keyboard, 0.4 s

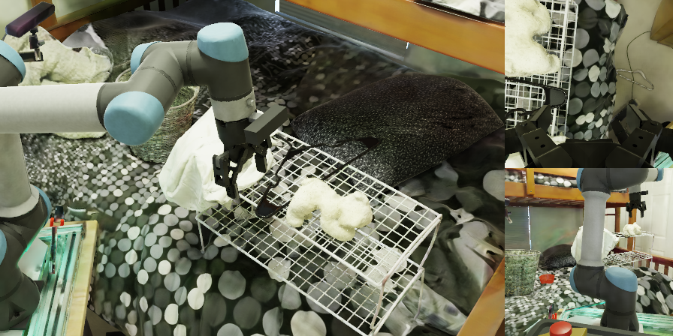R -8 655 708, 14 98 -10, -58 0 -82, 85. Camera 1168, 0 66 75, 100 0 0

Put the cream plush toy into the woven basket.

> d71 f3 w27 k1 q2 l3
